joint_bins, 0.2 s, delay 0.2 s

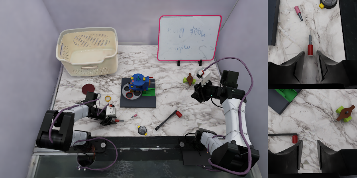R joints -16 55 50 -52 -38 -45, 233 -283 177, 57 47 -67, 64 -77 0, 35. L joints -11 75 19 -23 60 73, 142 153 22, -5 -86 -50, -100 2 7, 32. Camera -168 55 940, 49 -1 -87, -1 -100 1

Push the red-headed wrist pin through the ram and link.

128 128 128 128 128 128 98 128 127 128 128 128 127 85
